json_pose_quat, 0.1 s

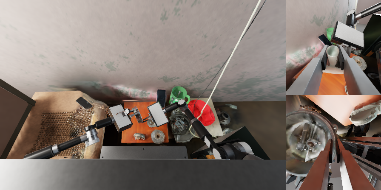R 440 6 145, -28 87 -41, -82 -44 -37, 5. L 469 45 247, 48 -79 -38, -85 -52 0, 17. Base. Camera 146 0 978, 52 1 -85, 0 -100 -1
{"right": {"position": [0.440, 0.006, 0.145], "rotation": [0.403, -0.768, 0.342, 0.361], "gripper": 0.005}, "left": {"position": [0.469, 0.045, 0.247], "rotation": [0.272, 0.724, -0.407, 0.486], "gripper": 0.017}, "base": [0.000, 0.000, 0.000]}

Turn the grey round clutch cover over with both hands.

{"right": {"position": [0.436, 0.006, 0.147], "rotation": [0.421, -0.748, 0.349, 0.375], "gripper": 0.000}, "left": {"position": [0.469, 0.040, 0.249], "rotation": [0.280, 0.713, -0.414, 0.492], "gripper": 0.015}}
